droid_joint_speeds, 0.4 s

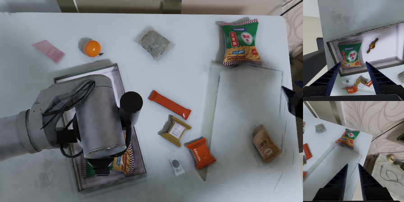R joints -70 -93 83 -112 -68 21 -60, 475 -292 95, 64 30 -71, 41 -91 0, 35. L joints -74 55 -58 -114 82 100 -79, 323 154 89, -1 15 -99, 100 6 0, 82. Camera 189 38 913, 28 0 -96, 2 -100 0

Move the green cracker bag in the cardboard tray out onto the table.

[0.00, 0.00, 0.00, 0.00, 0.00, 0.00, 0.00, 0.65, -0.07, 0.10, -0.14, -0.12, 0.09, -0.17, -0.21, 0.20]
